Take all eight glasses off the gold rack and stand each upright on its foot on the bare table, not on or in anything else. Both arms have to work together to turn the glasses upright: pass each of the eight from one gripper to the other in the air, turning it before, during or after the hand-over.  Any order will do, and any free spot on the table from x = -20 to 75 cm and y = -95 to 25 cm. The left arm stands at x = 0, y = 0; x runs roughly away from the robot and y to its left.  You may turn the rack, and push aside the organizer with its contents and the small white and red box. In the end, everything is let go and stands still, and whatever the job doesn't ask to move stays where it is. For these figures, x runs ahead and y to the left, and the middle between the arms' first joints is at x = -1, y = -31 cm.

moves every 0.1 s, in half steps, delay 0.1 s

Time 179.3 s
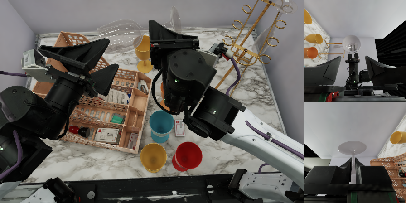C566 R503586336496500600501600500009 L477586316540495592495400496087

R500504500 L500510502
R500504500 L500508502
L500508502
R500504500 L500508502
R500504500 L500508502
R500504500 L500508502
R500504500 L510508525497496503500
R500504500 L517506541495496505500
R500504500 L517502541495496503500
L516492544497494503500
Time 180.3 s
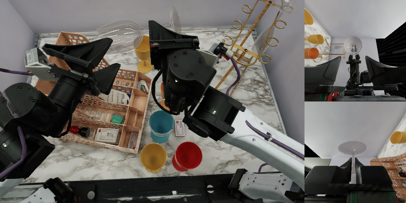C566 R503586336496500600501600500009 L479588319539497592498400498087

L512482534
L504470526
L500474520
L500476516502496498500
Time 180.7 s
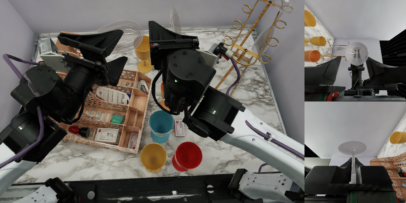C566 R503587336496501600502600499009 L482591326538502593500400501087

L501476514
L502476516
L500482516
L502484516500496500500
